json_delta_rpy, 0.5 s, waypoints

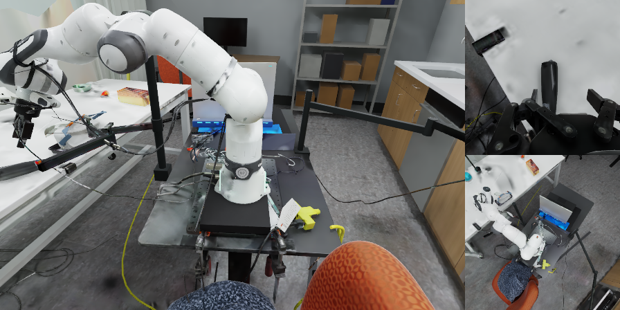R 819 -104 121, 38 31 -87, 71 -70 6, 88. Camera 2 737 563, 4 -87 -48, -100 -5 1

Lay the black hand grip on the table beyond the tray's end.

{"arm": {"position": {"x": -20.3, "y": -1.5, "z": 36.0}, "rotation": {"roll": 0.4, "pitch": 1.2, "yaw": -0.3}}}
